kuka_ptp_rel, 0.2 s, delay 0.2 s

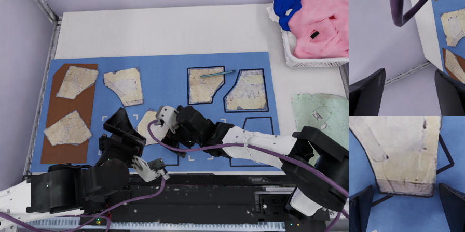R joints 57 103 53 3 -5 -9, 223 55 21, 28 63 -73, 92 -40 0, 88. L joints -76 40 47 -46 -49 67, 193 183 260, 86 -29 -43, -35 26 -90, 65. Camera 4 6 849, 33 7 -94, 3 -100 -7

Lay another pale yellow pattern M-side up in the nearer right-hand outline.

R: PTP_REL {A1 0.02, A2 0.08, A3 0.12, A4 -0.04, A5 0.01, A6 0.02}
R: GRIP(88.5)
L: GRIP(65.8)
